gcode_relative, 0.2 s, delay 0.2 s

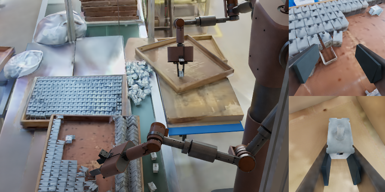R 340 -464 10, 2 52 -86, 100 -3 1, 20. L 796 375 157, 71 -32 -63, -41 -91 0, 56. Camera 705 1507 1312, -6 -80 -59, -100 8 0

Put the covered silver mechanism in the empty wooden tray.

T1 G91 G1 X0.3 Y0.4 Z-0.9 A0.0 B0.0 C0.0 S0.0
T2 G91 G1 X0.0 Y0.0 Z0.0 A0.0 B0.0 C0.0 S56.4
